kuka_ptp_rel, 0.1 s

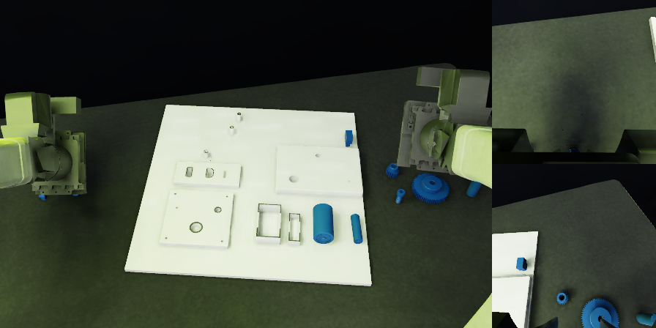R joints -18 88 48 -2 1 1, 371 -374 83, 71 -25 -66, -33 -94 0, 50. L joints -4 116 71 -6 3 4, 474 205 19, 64 -11 -76, -17 -99 0, 31. Camera -131 12 717, 65 -12 -75, -19 -98 0

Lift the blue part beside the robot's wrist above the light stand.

R: PTP_REL {A1 1.71, A2 0.68, A3 -0.91, A4 3.55, A5 0.54, A6 0.07}
R: GRIP(50.5)
L: GRIP(31.2)
